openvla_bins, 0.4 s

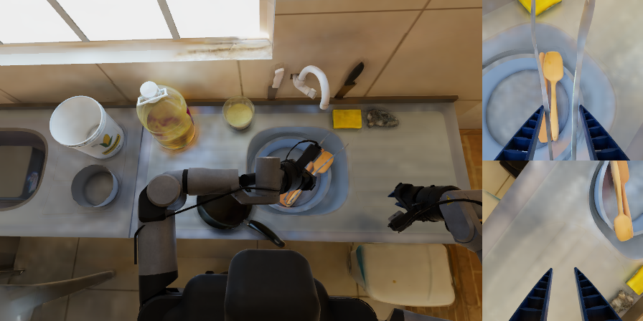R 488 124 917, -10 11 99, -67 -74 2, 30. L 228 45 984, 58 -6 81, 68 59 -44, 48. Camera 1054, -7 -29 -95

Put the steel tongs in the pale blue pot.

128 128 128 128 128 128 76 130 131 147 128 128 128 10
